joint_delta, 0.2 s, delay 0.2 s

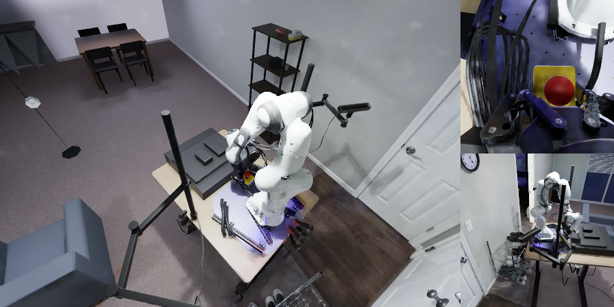R joints 138 4 30 -160 -14 140 -6, 64 262 72, 3 -38 -93, -99 -12 2, 69. Camera -542 -226 1141, 47 49 -73, 73 -68 0

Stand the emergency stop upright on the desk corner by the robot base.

R548176469486691265355460
